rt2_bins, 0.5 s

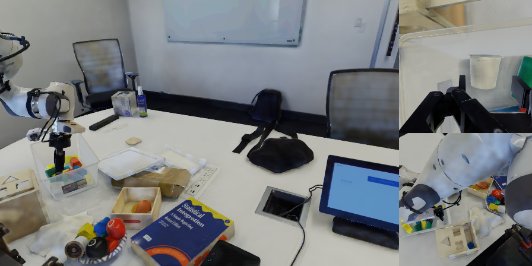R 517 330 62, -38 -7 -92, 51 82 -27, 60. Camera 38 -536 631, 79 43 -44, 46 -89 -3

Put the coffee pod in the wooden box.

0 124 128 117 128 128 128 81
